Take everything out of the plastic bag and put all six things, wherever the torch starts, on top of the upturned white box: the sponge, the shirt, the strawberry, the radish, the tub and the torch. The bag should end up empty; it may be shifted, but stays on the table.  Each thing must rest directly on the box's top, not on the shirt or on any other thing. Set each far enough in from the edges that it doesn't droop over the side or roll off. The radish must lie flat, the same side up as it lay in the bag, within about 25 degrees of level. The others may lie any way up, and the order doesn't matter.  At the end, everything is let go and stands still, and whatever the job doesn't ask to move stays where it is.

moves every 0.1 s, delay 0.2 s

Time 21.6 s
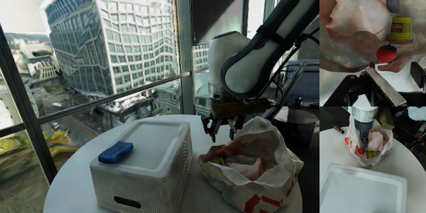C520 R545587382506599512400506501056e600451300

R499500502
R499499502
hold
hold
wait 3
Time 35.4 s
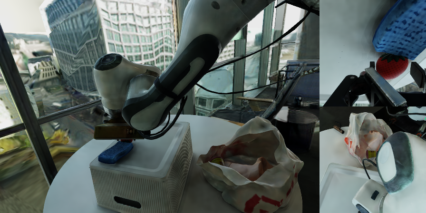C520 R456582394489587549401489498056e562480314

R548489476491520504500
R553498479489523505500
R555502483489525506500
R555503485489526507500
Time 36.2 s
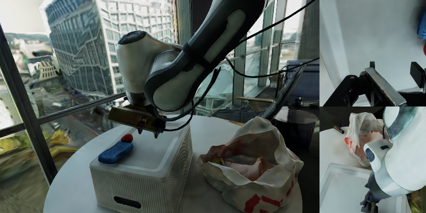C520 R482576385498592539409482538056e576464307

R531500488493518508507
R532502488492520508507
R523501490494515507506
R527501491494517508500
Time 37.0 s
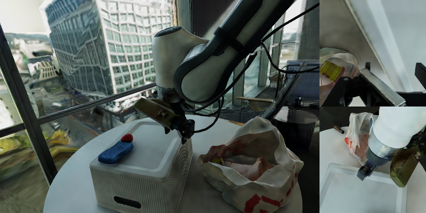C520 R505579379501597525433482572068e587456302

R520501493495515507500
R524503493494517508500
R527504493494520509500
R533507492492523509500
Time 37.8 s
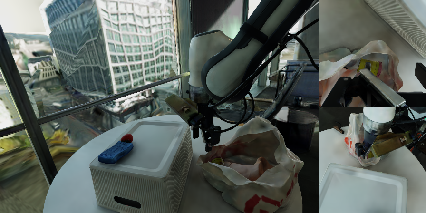C520 R527586374498599511467489594068e595452298

R516501497496515507500
R511499500498512506500
R508498502498511506500
R505498502499509505500
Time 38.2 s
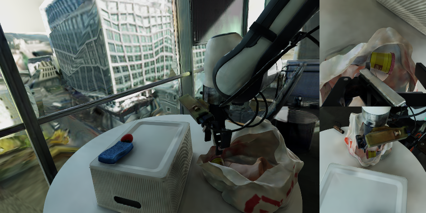C520 R535588371495600507481493598068e598451297

R503497503499508505500
R502497504499507505500
R501497504499507504500
R501496505499506504500
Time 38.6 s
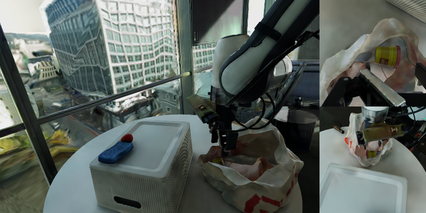C520 R539589370493600505489495599068e600450296

R501496505500506504500
R499496506500505504500
R497495506500504504500
R494494507501503504500
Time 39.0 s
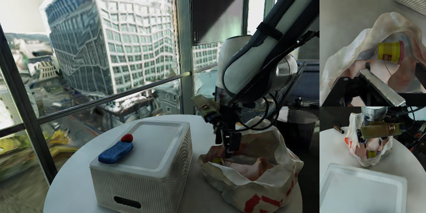C520 R542590369492600503495497600068e601450295

R493493507501502503500
R492493508501501503500
R492493508501501503500
R493494507
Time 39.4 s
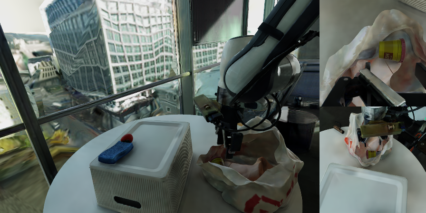C520 R543590369491600503497497600068e601450295

R494496506
R496498504
R497500503
R498501502
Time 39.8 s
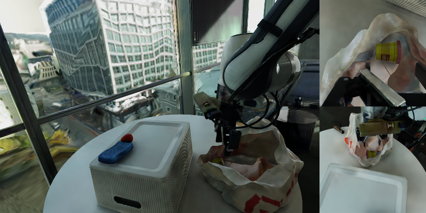C520 R541589370489599504499496600068e601450295

R499502501
R499502500
R499503500
R500503500
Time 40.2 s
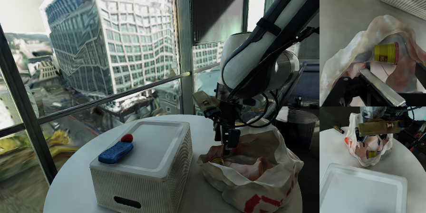C520 R541588371489599504498496600068e601450295

R500503500
R499502500
hold
hold
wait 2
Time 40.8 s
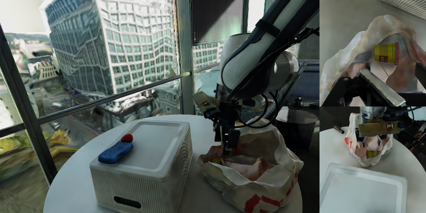C520 R541589371489599504498496600068e601450295

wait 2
R499510500
R499520500
R497532501
R495537504500501500500
R494536504
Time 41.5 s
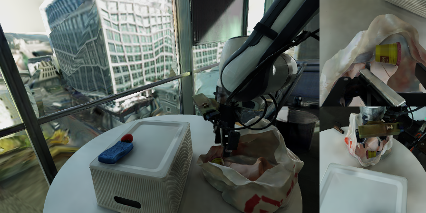C520 R541591371490599503498497600068e600451297

R493532505
R493526505
R493521504
R494514503
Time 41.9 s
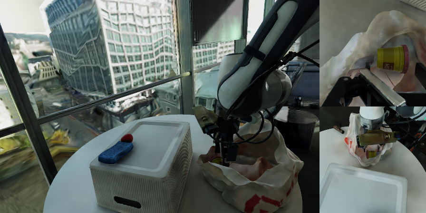C520 R541601371490600502499498600068e595454303

R494511503
R494509502
R495509502
R495510501
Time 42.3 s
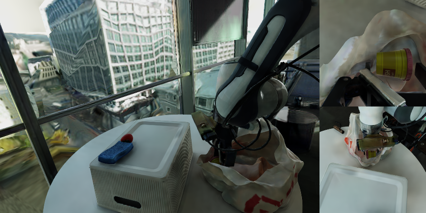C520 R540606371491600502499498600068e592456307

R495511501
R494509501
R494506501
R495503501
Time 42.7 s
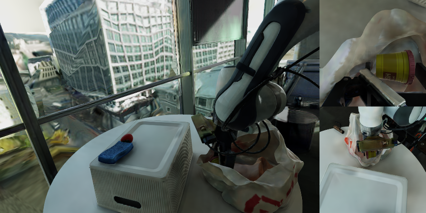C520 R540609372491600502499498600068e591458309

R495501501
R496500500
R497500500501500501460
R499500499500500501460
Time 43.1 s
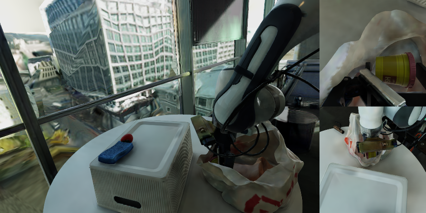C520 R539610372490600502499498600068e590458310

R500500499500500501460
R501500500500500500460
R502500500500500500460
R503500500500500500460
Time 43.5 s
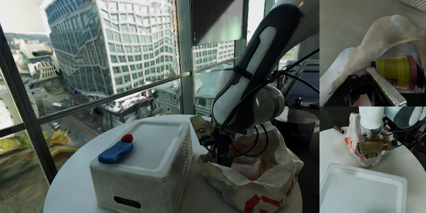C520 R538610372489599503499497600053e589459310

R503500500500500500460
R502500500
R502500499
hold
